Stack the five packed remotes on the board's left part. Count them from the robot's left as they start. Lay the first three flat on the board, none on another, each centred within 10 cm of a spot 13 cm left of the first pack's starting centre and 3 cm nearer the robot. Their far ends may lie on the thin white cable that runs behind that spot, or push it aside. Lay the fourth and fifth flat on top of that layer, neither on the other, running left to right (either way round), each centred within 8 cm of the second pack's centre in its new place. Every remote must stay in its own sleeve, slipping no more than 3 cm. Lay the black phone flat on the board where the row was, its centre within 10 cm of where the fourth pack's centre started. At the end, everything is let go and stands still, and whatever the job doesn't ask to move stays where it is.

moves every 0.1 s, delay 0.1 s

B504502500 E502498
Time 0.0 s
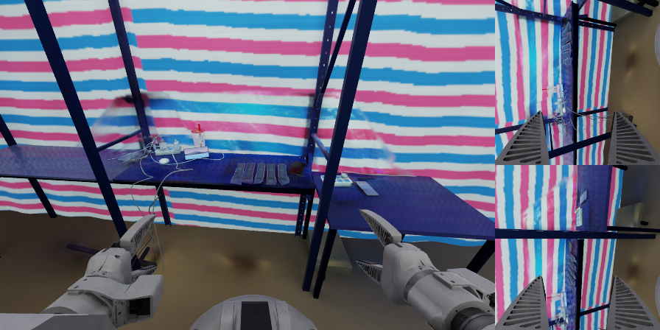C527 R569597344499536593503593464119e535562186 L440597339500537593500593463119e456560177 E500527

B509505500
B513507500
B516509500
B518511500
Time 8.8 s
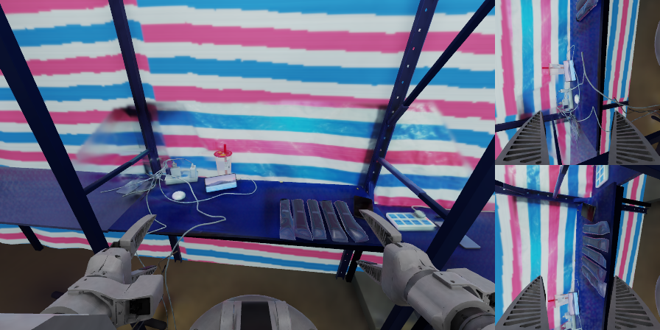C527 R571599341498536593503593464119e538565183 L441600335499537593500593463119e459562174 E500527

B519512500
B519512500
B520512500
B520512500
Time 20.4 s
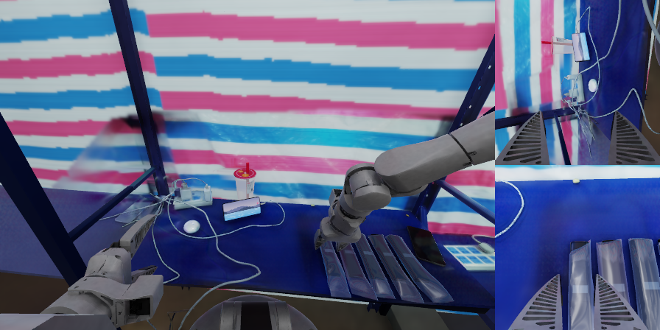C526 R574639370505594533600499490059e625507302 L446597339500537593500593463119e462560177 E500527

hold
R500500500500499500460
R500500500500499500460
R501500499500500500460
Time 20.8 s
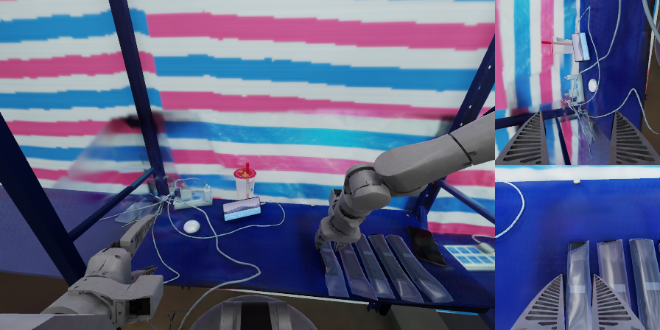C526 R574639370504594533600499491050e625507302 L446597339500537593500593463119e462560177 E500527

R501500499500500499460
R501500499500500499460
R499495499
R497490499
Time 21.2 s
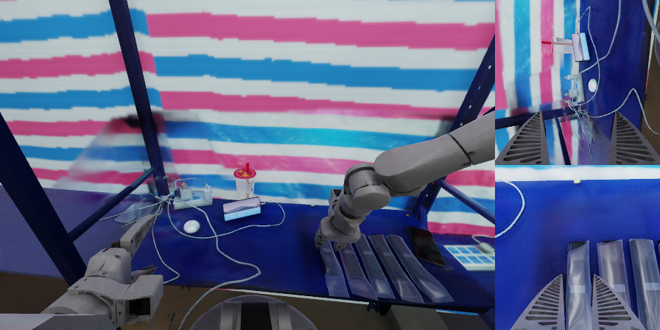C526 R574639370505594533600498491050e625507302 L446597339500537593500593463119e462560177 E500527

R483487498
R470488496500499501490
R454494493500494500490
R445500490499490500490
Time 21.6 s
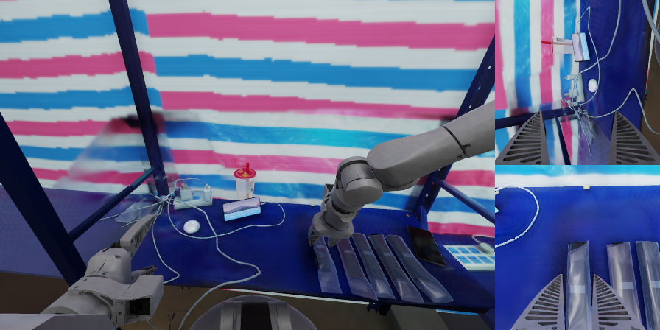C526 R565634370504594534600499493050e622505305 L446597339500537593500593463119e462560177 E500527

R439503488499487500490
R439504487499486499490
R443505487499488499490e462499528
R448505489499490499490
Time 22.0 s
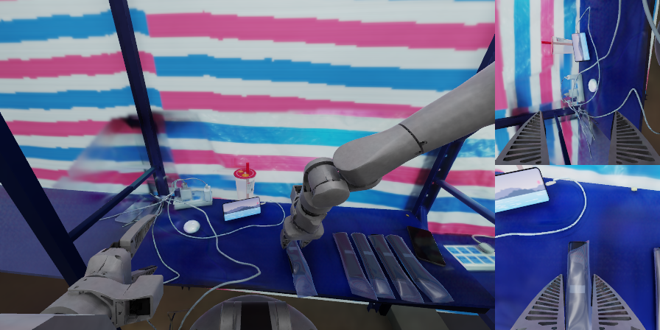C526 R541634367498594534599499510050e611505315 L446597339500537593500593463119e462560177 E500527

R459505493500494500490
R470507494
R484510495
R490511497
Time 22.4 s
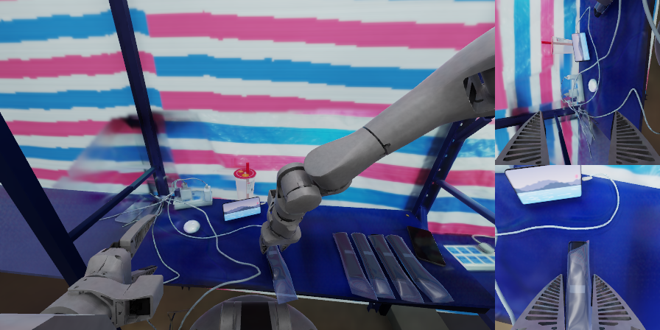C526 R526636365495594534598499518050e600506322 L446597339500537593500593463119e462560177 E500527

R496509498e489500505
R498506499e491497503
R501503500
hold
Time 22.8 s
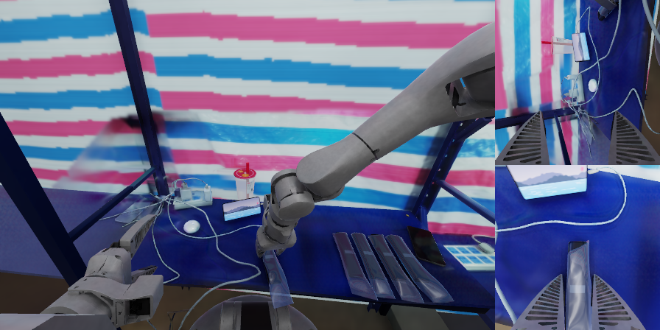C526 R524639364495594534598499518050e596507324 L446597339500537593500593463119e462560177 E500527

hold
hold
hold
hold
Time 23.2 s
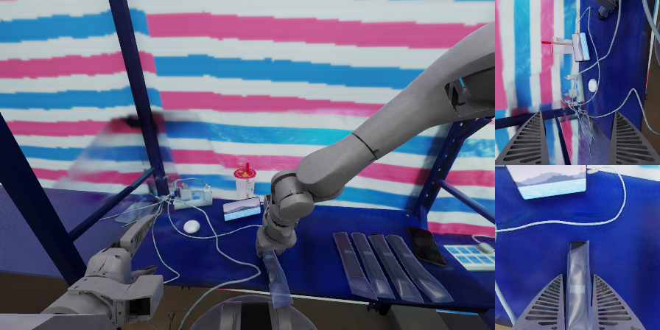C526 R524639364495594534598499518050e596507324 L446597339500537593500593463119e462560177 E500527

R500500500500500500514
R500500500500500500512
R500500500500500500511
hold
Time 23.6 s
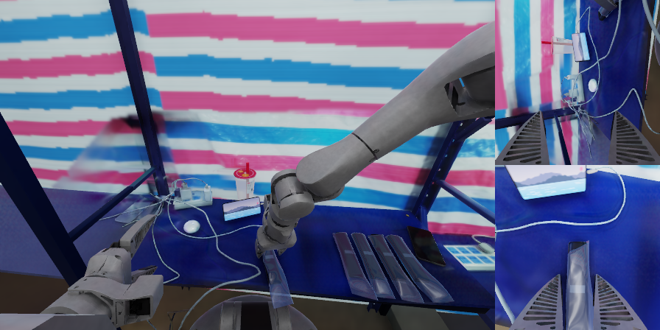C526 R524639364495594534598499518058e596507324 L446597339500537593500593463119e462560177 E500527

hold
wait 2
R500493500
R500485500
R507481500
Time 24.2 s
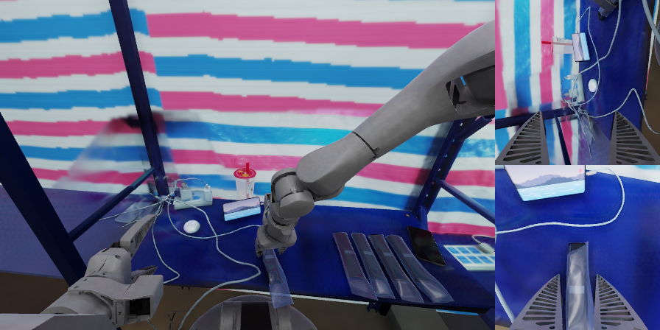C526 R525638365495594534599499517059e597506323 L446597339500537593500593463119e462560177 E500527

R513480500
R534487501499502499500
R549494503498503500500
R559498505498506500500
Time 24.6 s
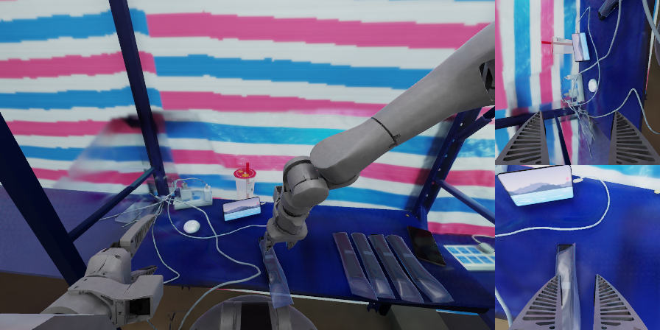C526 R534633365497594533599498515059e604501319 L446597339500537593500593463119e462560177 E500527

R563498506498508500500
R564498506497509501500
R565498508497510501500e536506466
R565498509498510500500e533510466
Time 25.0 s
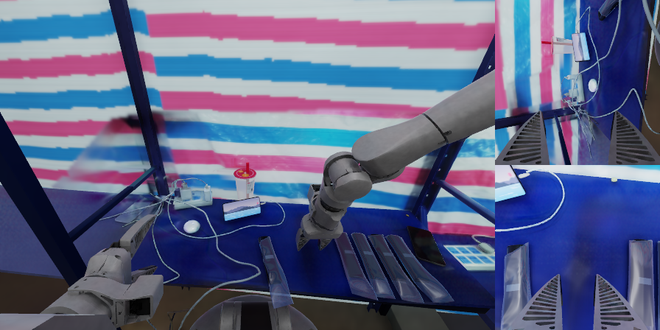C526 R560633366500596528600499504059e618499307 L446597339500537593500593463119e462560177 E500527

R567500506497509500500
R557500505498506500500
R545498507500503500500e519515475
R528499505e514517481
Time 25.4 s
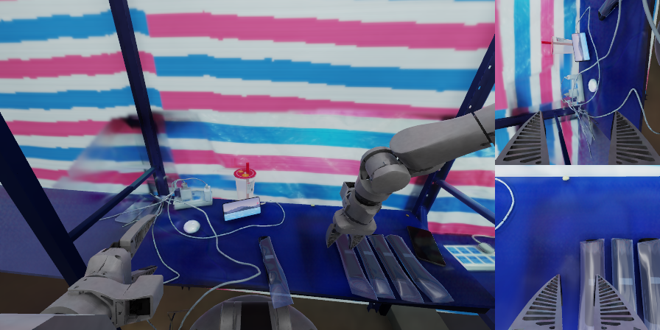C526 R584634368503597525600499493059e628502296 L446597339500537593500593463119e462560177 E500527

R518500501
R508501499
R504500500
hold
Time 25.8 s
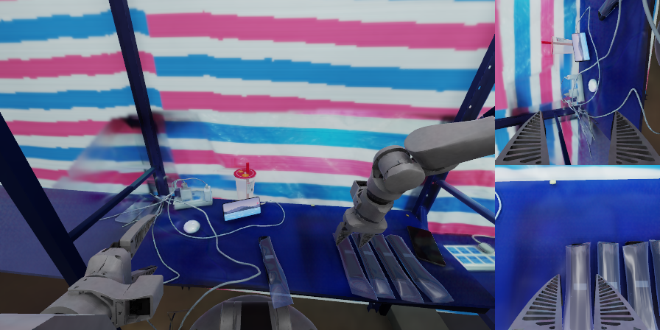C526 R590634369503597525600499491059e631506292 L446597339500537593500593463119e462560177 E500527

hold
hold
hold
hold
hold
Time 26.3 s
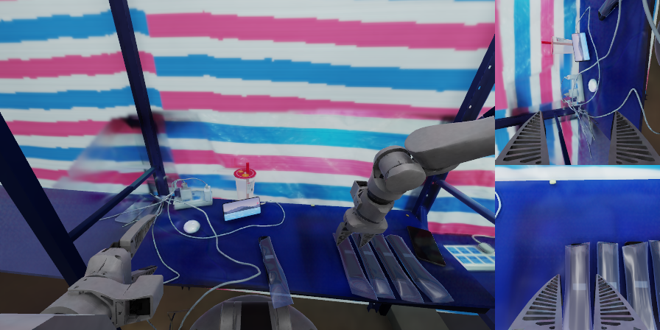C526 R590634369503597525600499492059e631506292 L446597339500537593500593463119e462560177 E500527

hold
R500502500
R500504500
R500508499
R500509500e501512500
R498510501e501513501
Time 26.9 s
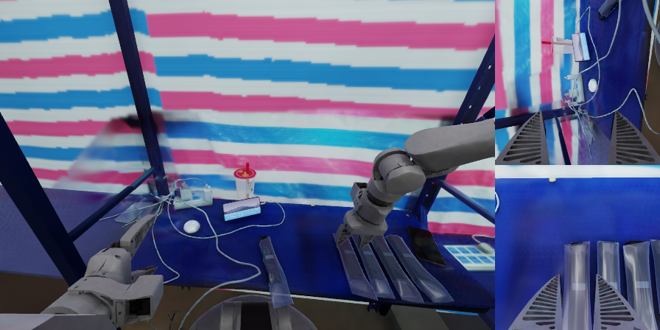C526 R590635369503597525600499493059e631507292 L446597339500537593500593463119e462560177 E500527

R498511498
R499509498
R498505502
R498502503
